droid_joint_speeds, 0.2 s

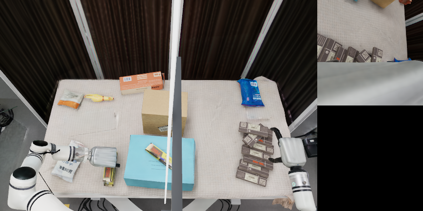R joints 8 -62 5 -91 -86 83 -5, 365 -401 202, 48 51 -71, 83 1 56, 106, tips -24 62 142, -31 155 142, -31 76 88, -43 78 70, -59 76 60. L joints -34 -84 -29 -39 5 -77 153, 310 254 55, -9 0 -100, 1 -100 0, 32, tips -2 91 119, 17 116 148, 19 75 87, 34 77 76, 49 78 63. Camera -33 17 1200, 49 2 -87, 3 -100 -1

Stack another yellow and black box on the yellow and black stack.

[0.00, 0.00, 0.00, 0.00, 0.00, 0.00, 0.00, 0.00, 0.000, 0.000, 0.000, 0.000, 0.000, 0.000, 0.000, 0.000, 0.000, 0.000, 0.000, 0.000, 0.000, 0.000, 0.000, -0.02, -0.11, 0.01, 0.17, 0.01, -0.06, 0.04, 0.85, 0.000, 0.000, 0.000, 0.000, 0.000, 0.000, 0.000, 0.000, 0.000, 0.000, 0.000, 0.000, 0.000, 0.000, 0.000]
